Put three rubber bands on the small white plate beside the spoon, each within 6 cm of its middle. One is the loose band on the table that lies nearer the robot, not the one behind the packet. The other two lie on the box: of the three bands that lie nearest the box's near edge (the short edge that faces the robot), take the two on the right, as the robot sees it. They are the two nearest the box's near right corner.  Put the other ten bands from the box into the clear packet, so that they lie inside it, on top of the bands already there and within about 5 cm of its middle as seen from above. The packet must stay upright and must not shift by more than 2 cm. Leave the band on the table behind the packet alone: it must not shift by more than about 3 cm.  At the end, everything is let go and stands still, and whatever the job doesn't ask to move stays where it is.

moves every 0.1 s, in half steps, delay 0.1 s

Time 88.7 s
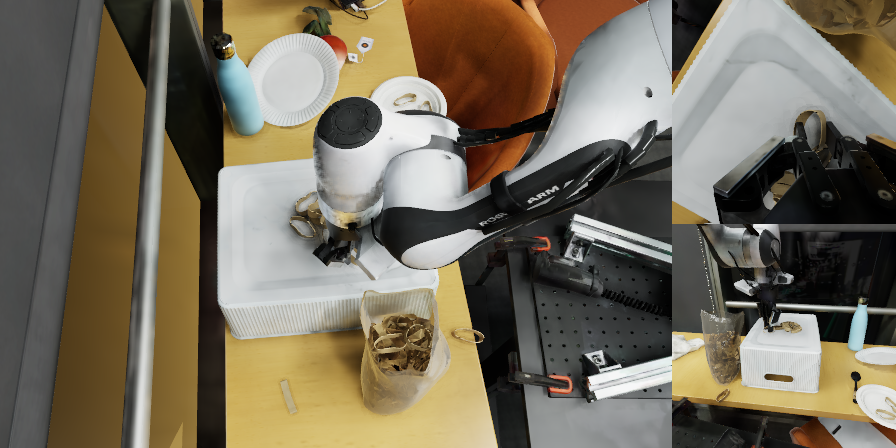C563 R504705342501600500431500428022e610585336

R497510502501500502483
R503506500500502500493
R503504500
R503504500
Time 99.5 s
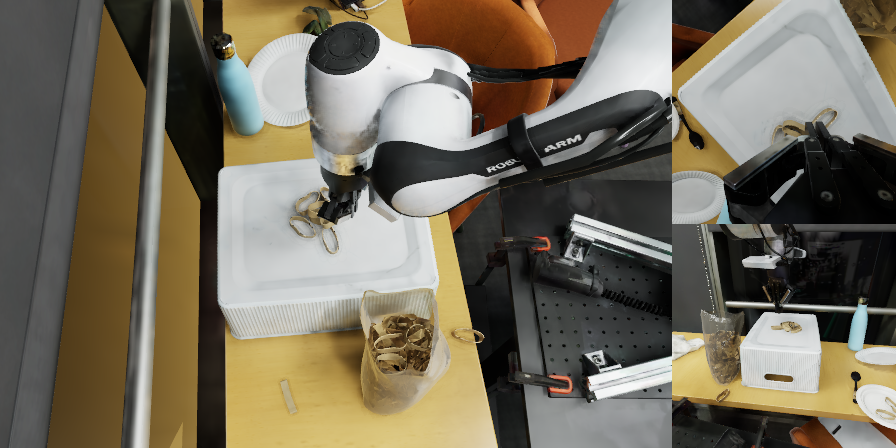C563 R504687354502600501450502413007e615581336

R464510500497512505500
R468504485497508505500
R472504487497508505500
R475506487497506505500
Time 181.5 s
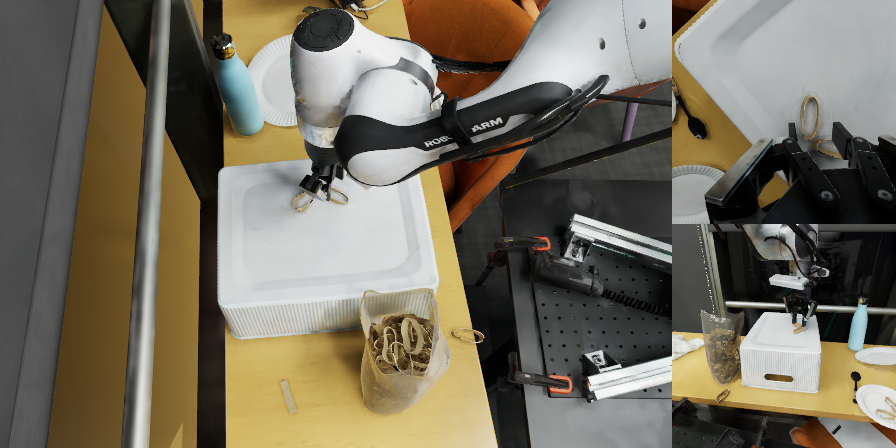C563 R497701370500600500452500412043e605591342

R502534499
R502526499
R502518499
R503512498
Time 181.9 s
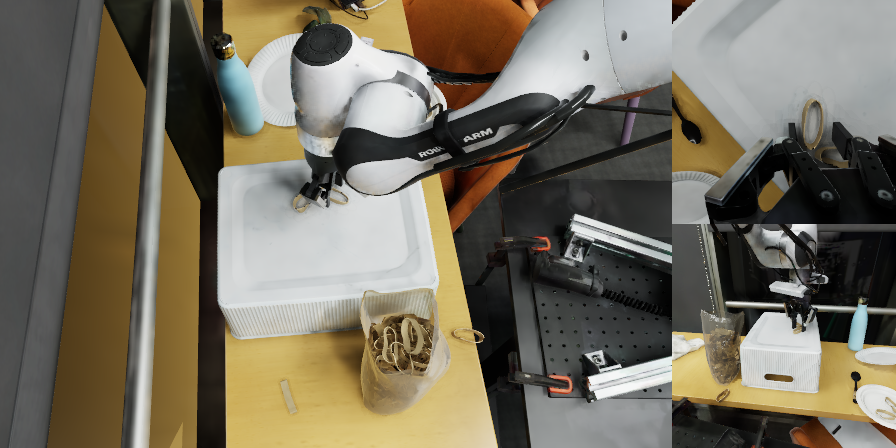C563 R496705370500600500452500412043e603593342

R506506498
R509504498
R509504498500500500460
R509504498500500500460
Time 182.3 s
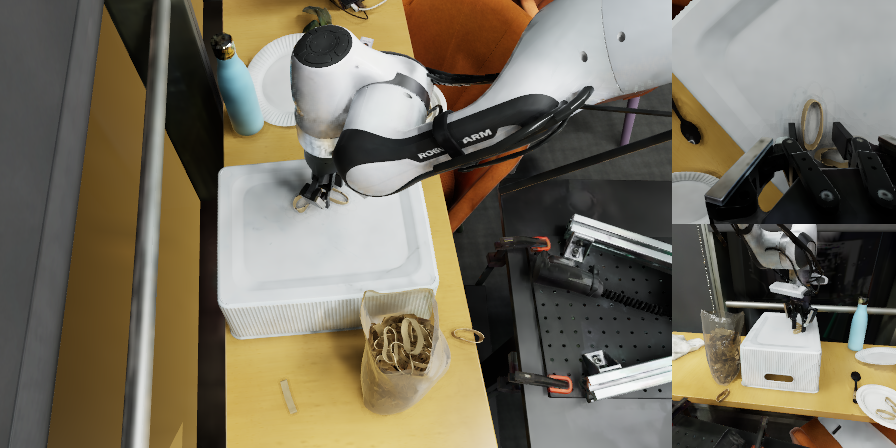C563 R496706370500600500452500412042e603594342

R509504498500500500460
R509504498500500500470
R509504498500500500479
R507502499500500500480
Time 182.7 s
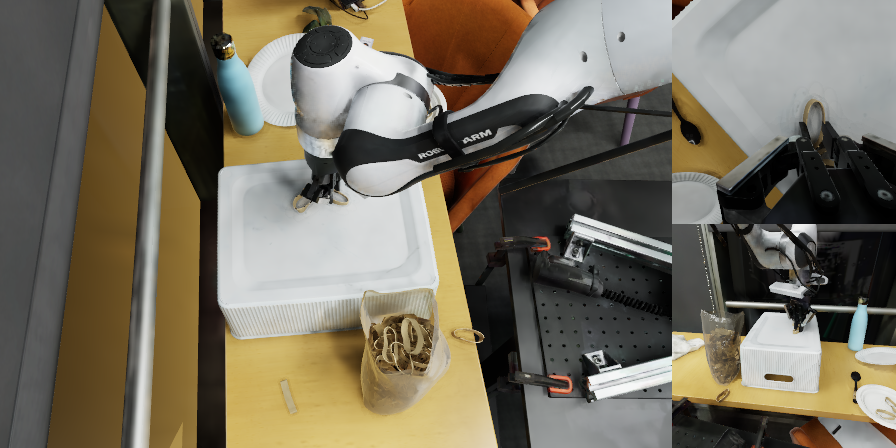C563 R496706370500600500452500412021e603594342

R507502499500500500480
R507502499
R507502499
R507502499
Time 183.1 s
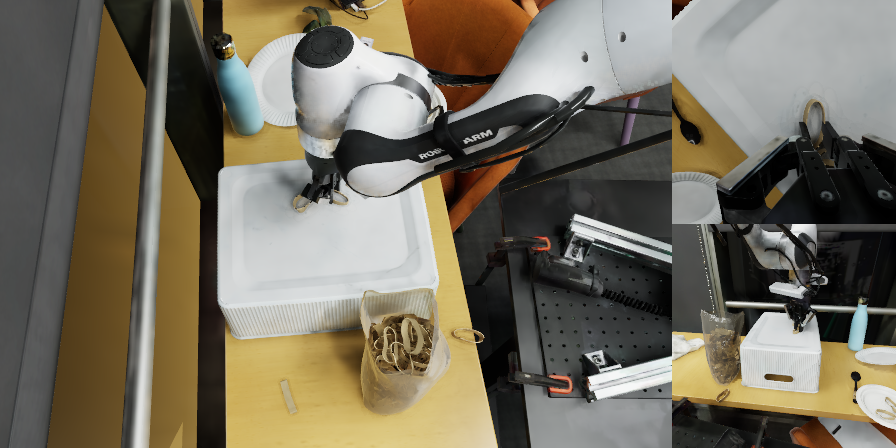C563 R496706370500600500452500412021e603593342

R507502499
R507486499
R506470498
R504444499
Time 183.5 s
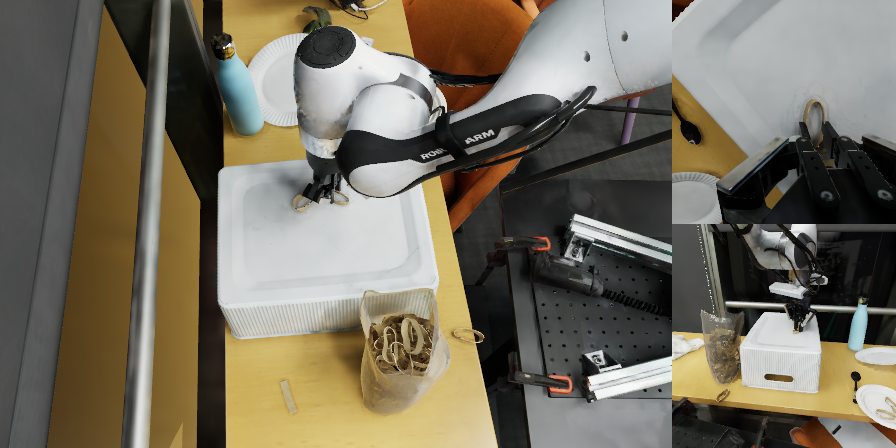C563 R497706370499600500452500412021e604593342

R502420499
R502428499
R502444499
R500468500
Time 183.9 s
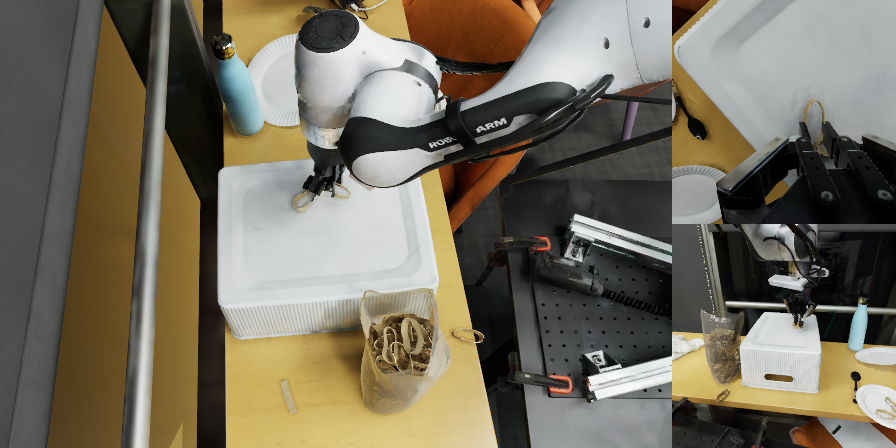C563 R497698370499600500452500412021e606590342

R500484500
R498490501
R498490501
R496490501
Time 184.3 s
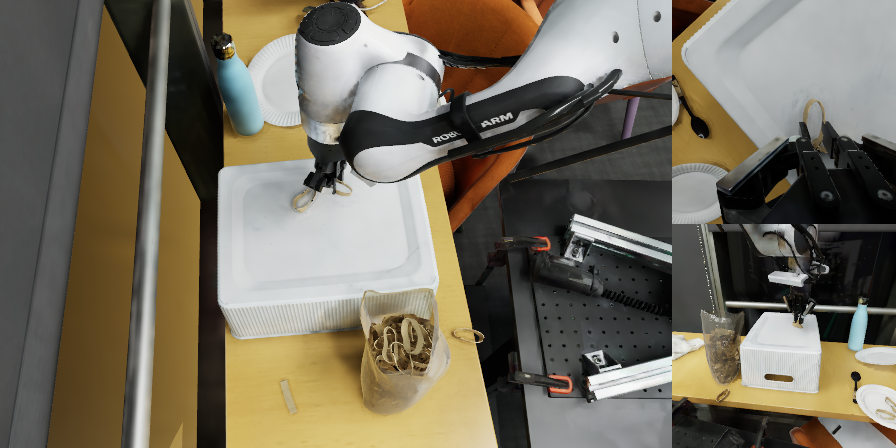C563 R498697370500600500452500412021e607589341

R494488502
R491490502
R494492502
R494498502
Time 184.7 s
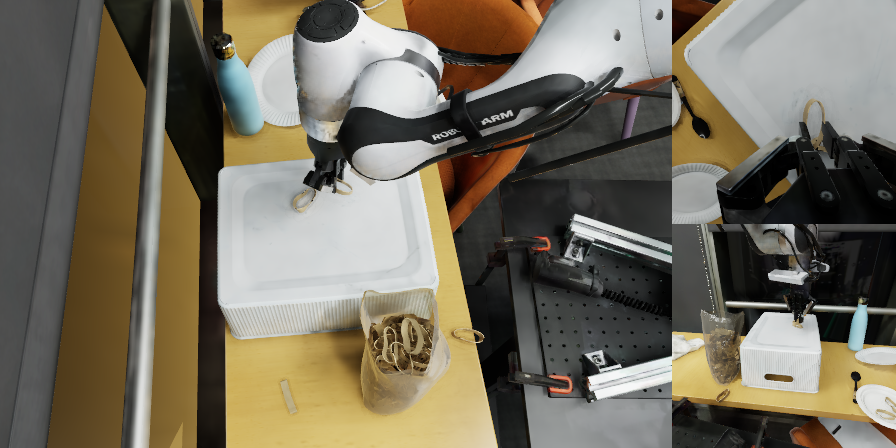C563 R498695370500600500452500412021e607589341

R496502501
R498504501
R498506501
R498506501
R498506501
R498506501
R498504501
R498504501
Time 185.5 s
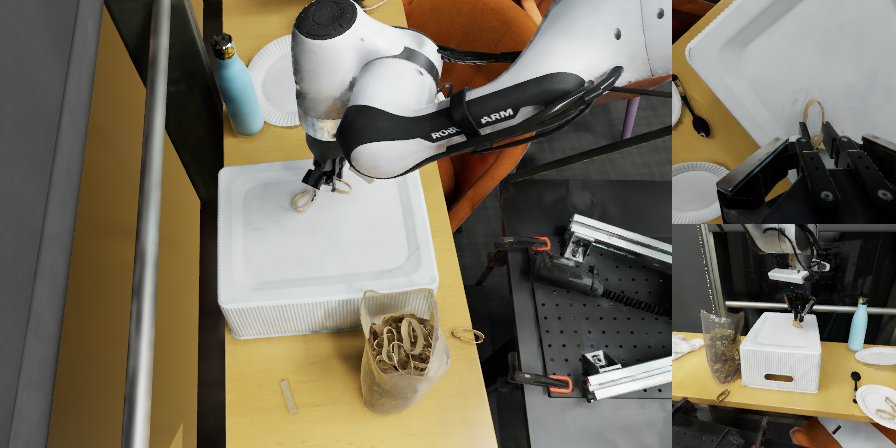C563 R497695370500600500452500412021e607589341

hold
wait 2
R496498501
R506482475499500498490
R517464451498498497490
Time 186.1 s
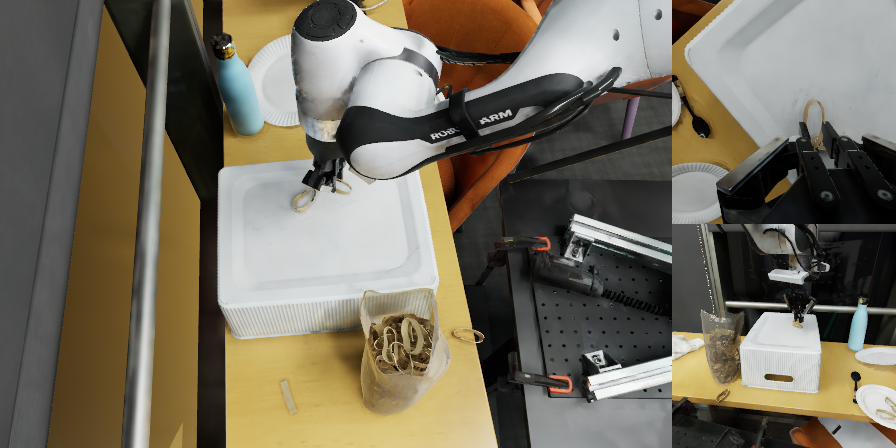C563 R497695370500600500452500412021e607589341

R533440416497498492490
R546418387494496489490
R554414387494496489490
R555420398495498491490
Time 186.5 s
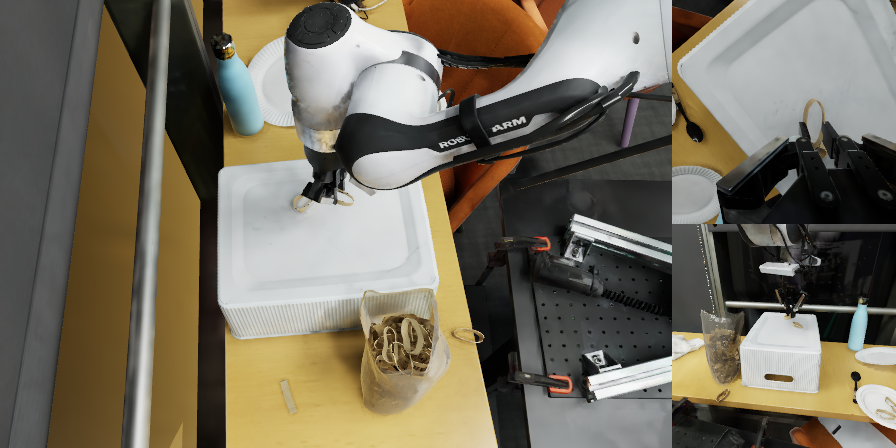C563 R499689359504600498454500411021e608587338

R557440414497500492490
R559458426497500492490
R560474428495500491490
R559480426495500491490
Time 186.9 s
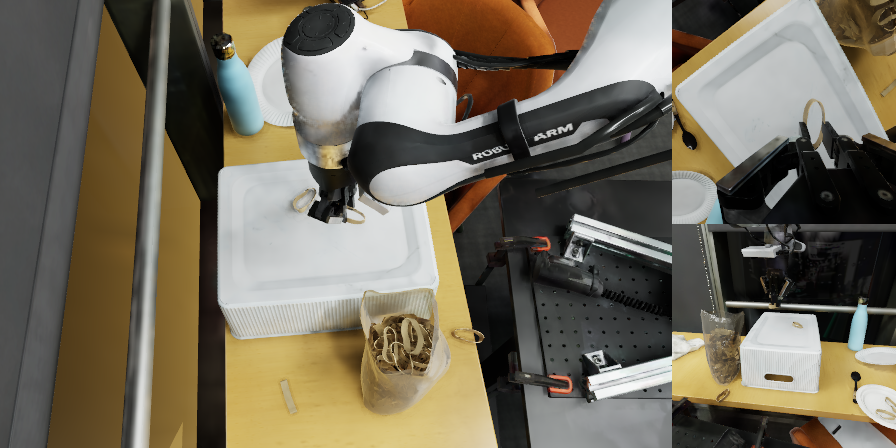C563 R503680347507600497455500411021e613582334

R558486422494500492490
R555488418495498494490
R557490417495500494490
R559492416494500492490
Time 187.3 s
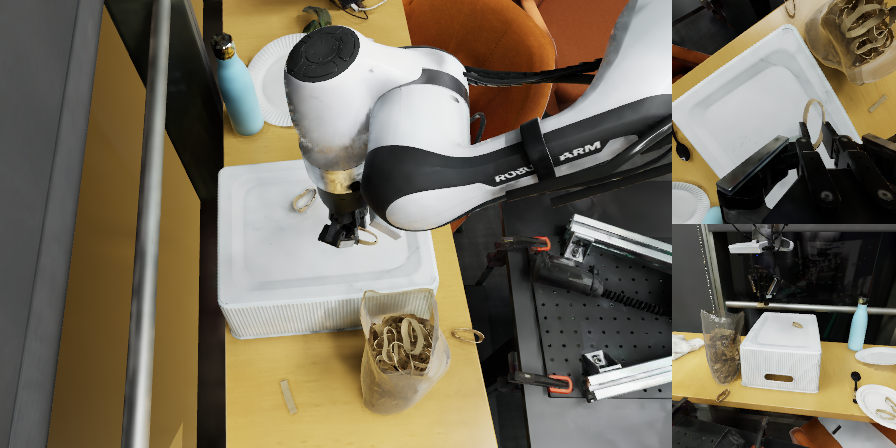C563 R507679337511599496457501410021e615580332

R559492416494500492490
R559492416494500492490
R559492416492500493490
R559492416492500493490
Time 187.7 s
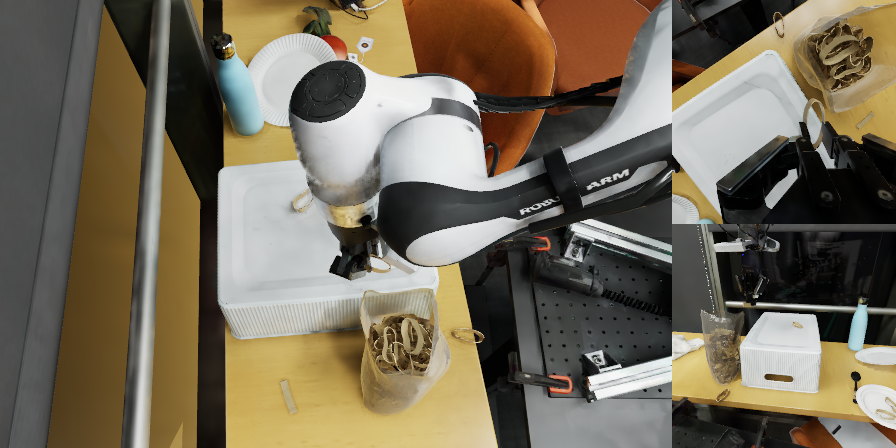C563 R511679326514599495458502409021e617579329

R558494419492500493490
R558498419492502493490
R559512426494502492490
R558524432494502492490
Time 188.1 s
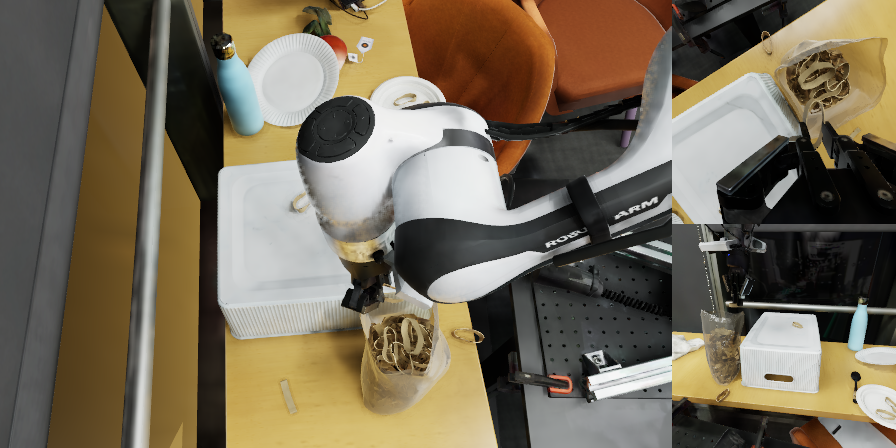C563 R515679315517598494459501409021e618578327

R551544452494502492490
R542558470493502495490
R530568484494502499490
R520576490494502502490
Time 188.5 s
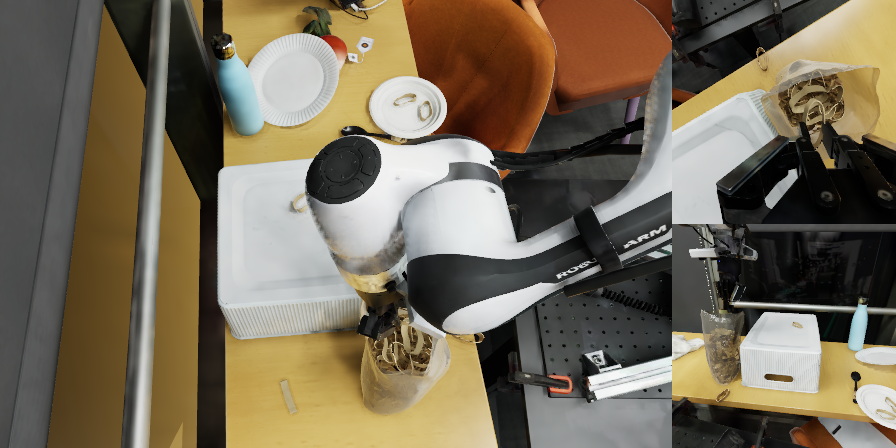C563 R520685309521598493460502408021e618578326

R514572489494502502490
R511562489494502502490
R510540490
R509522488
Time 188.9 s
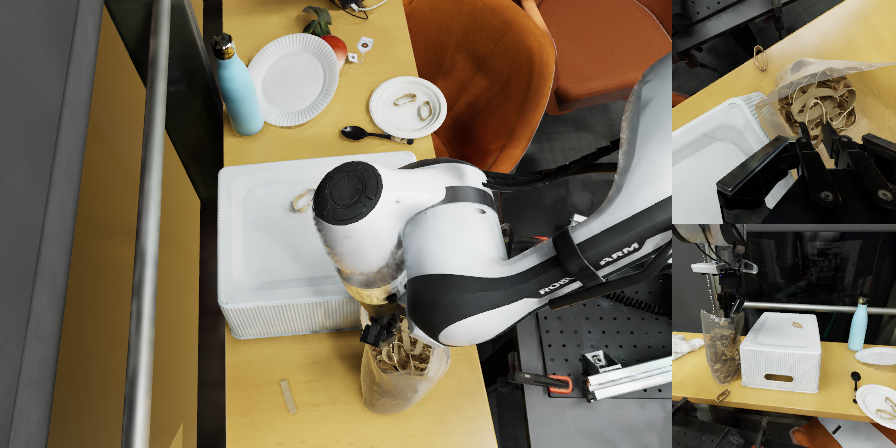C563 R522695309522597493460502409021e616579326

R507508489
R508502491495502504490
R510502490495502504516
R510502490495502504516
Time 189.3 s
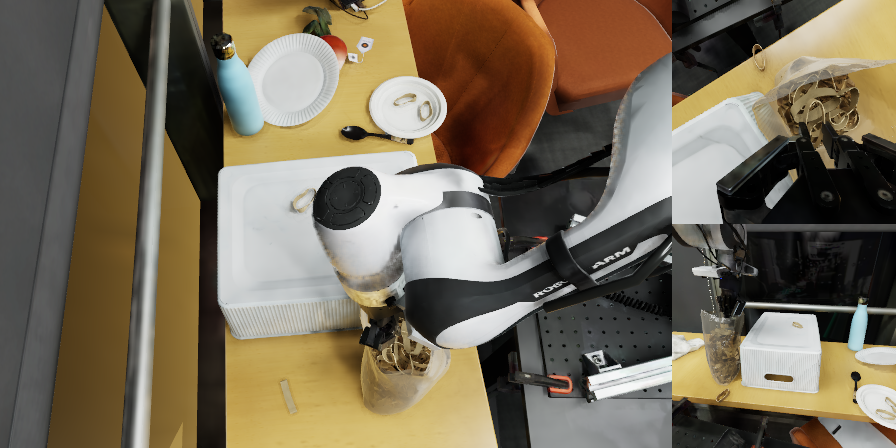C563 R521696309522597493459502409021e615580326

R511502491497500502516
R511498494497500502508
R510494497
R506492498
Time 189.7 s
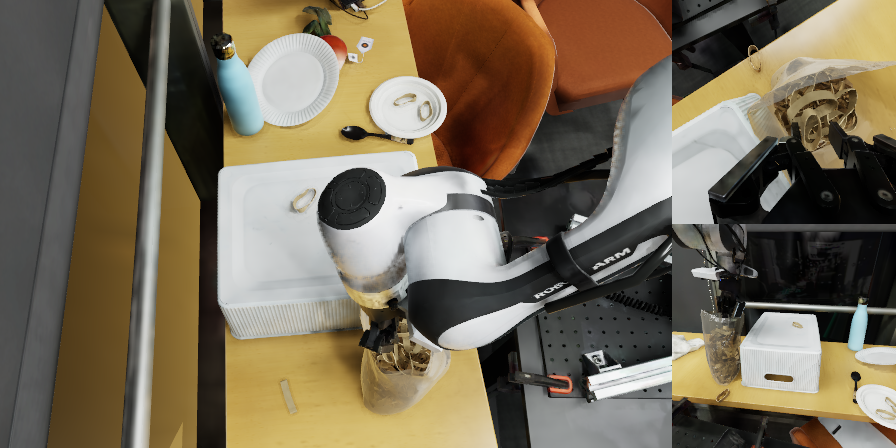C563 R522697308520597491458500409037e615580326

R504494499
hold
hold
hold
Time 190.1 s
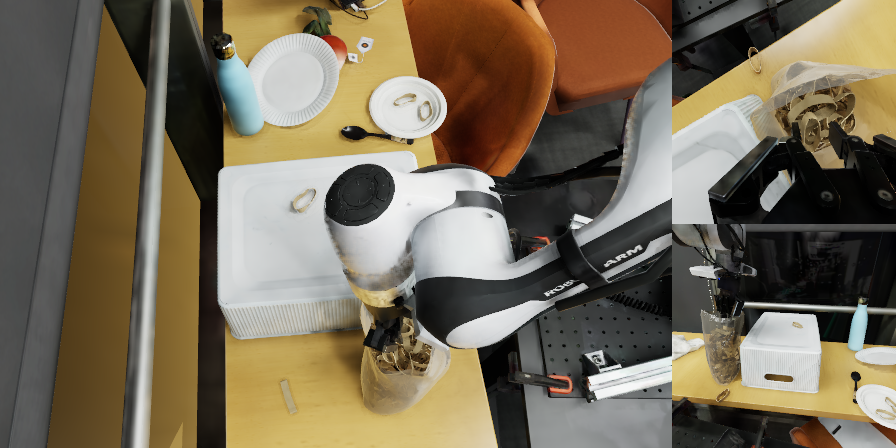C563 R523696308520598491459500409037e617578326

R497504500
R500480500
R503456500
R489428496502492503500
R480406490505486509500
R460402488510476515500
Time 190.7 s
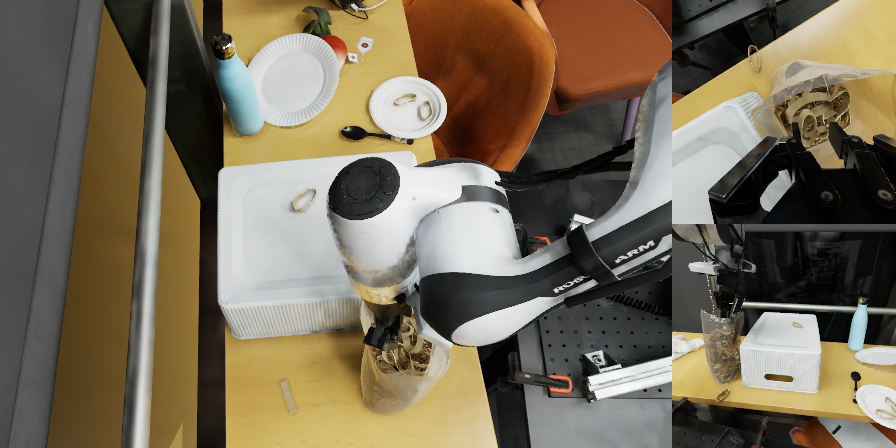C563 R522692308517598491460498408037e619577326

R444406490513468520500
R431418493516464523500
R421426496515462526500
R437452501512472519500
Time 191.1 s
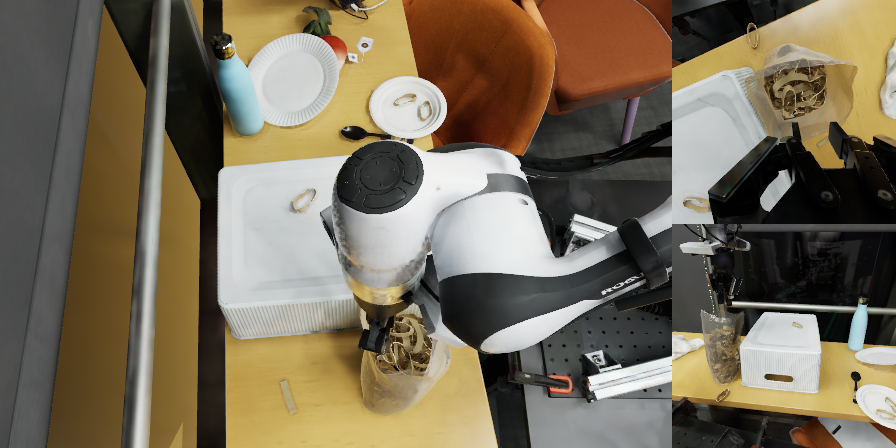C563 R515678305506600495474497403037e623574324

R457476506509482511500
R475492510508492504500
R481498512507496502500
R483500511507498502500
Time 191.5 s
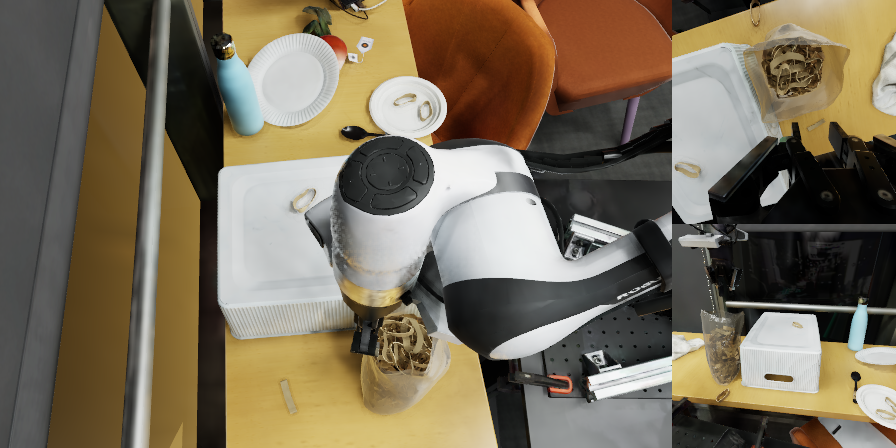C563 R510673304500600497483497402037e624574324

R483500511507498502500
R486500508506498501500
R488502504
R490504500
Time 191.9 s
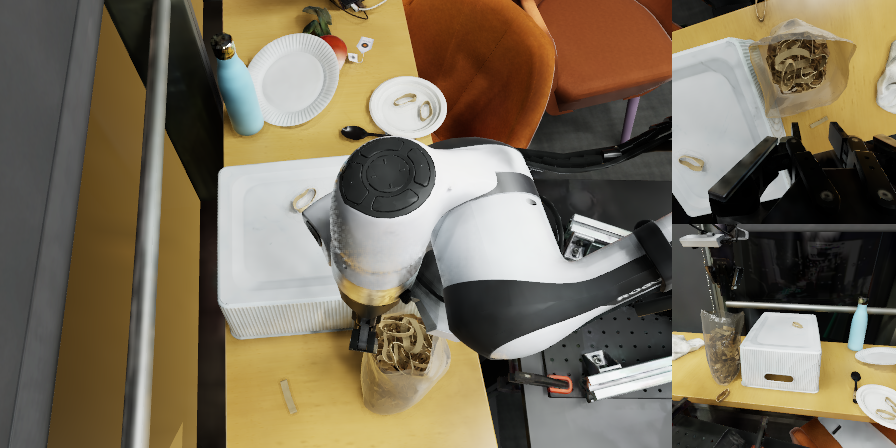C563 R509673305499600499484499401037e623574324

R494504499
hold
hold
R504498499
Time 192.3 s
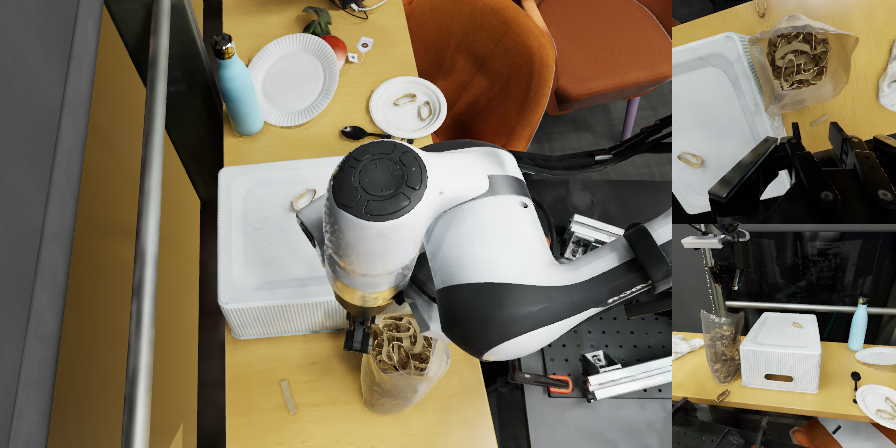C563 R507674305499600500485500401037e622575324

R506496501
R507496499
R506498501
R506498501
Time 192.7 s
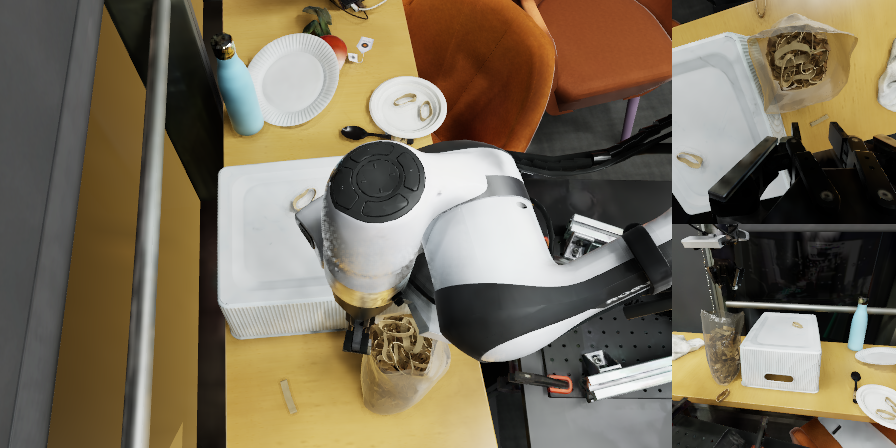C563 R507673305499600500484500401037e622575324

R504498502
R504498502
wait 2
R501498504e501500502
R493500513500494500500e495502504
R482504529500486500500e488508507
R469508547497478500500e476516511
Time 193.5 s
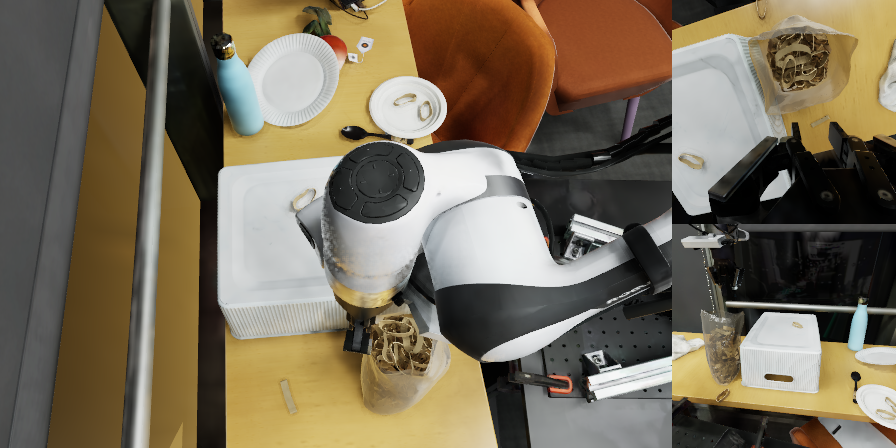C563 R508673306500600500485500401037e622575324

R455516569497468500500e464524518
R443524583496462498500e450534524
R436532596496456498500e441542528
R430536605494452499500e436548532
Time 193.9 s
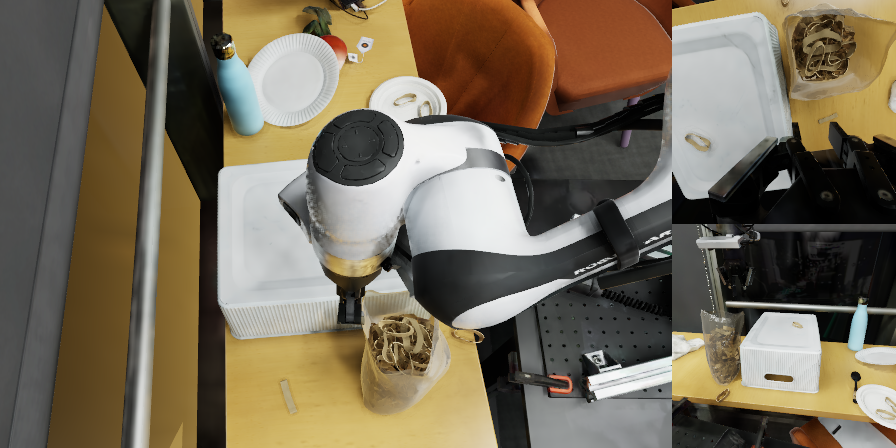C563 R503674316500600501498501400037e619577326

R428540612494446499500e434554536
R430542615494444499500e434558539
R433542619494444499500e436560542
R438542619493444501500e439562542
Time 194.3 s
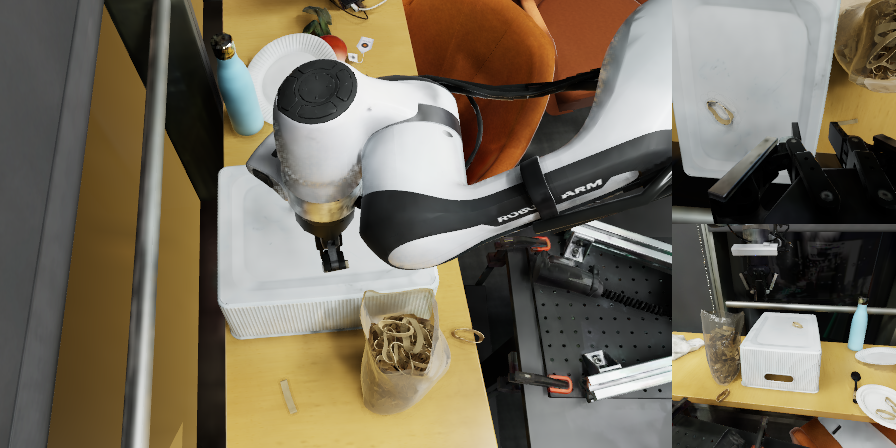C563 R495679334500600502523502403037e612583331

R444542617493444501500e443564544
R450542611493446501500e448562544
R455540599493450501500e454560541
R461536586493456501500e458556538
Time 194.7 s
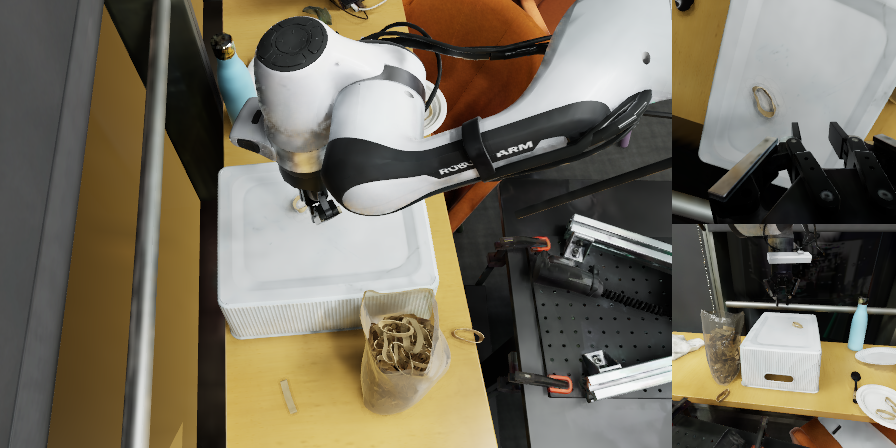C563 R490684354501600503548502412037e605590336

R466532573491462502500e465552533
R471526553491468502500e473544527
R476518534491478502500e479534519
R478512514492486503500e485524514
